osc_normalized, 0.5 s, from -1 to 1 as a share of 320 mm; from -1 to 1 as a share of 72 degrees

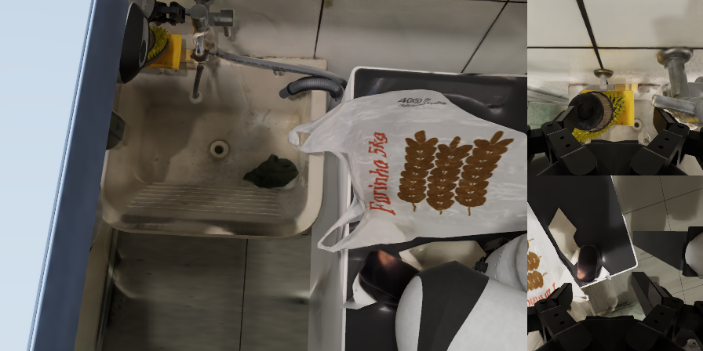R 329 -230 648, -3 0 -100, -100 -1 3, 85. L 655 412 503, 39 13 -91, 31 -95 0, 85. Camera 154 -11 1405, 31 12 -94, 36 -93 0

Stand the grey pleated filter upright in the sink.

[0.000, 0.000, 0.000, 0.000, 0.000, 0.000, -1.00, -0.036, 0.099, -0.097, 0.001, 0.000, 0.001, -1.00]
